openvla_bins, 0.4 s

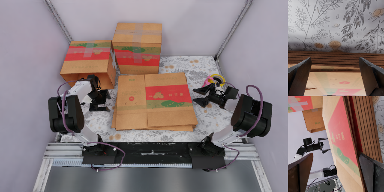R 327 -8 862, -69 -41 60, 24 65 72, 86. L -236 55 892, 10 49 86, -6 -86 50, 86. Camera 855, -2 -49 -87

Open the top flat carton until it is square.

115 129 128 128 123 119 255 128 127 128 129 128 128 255
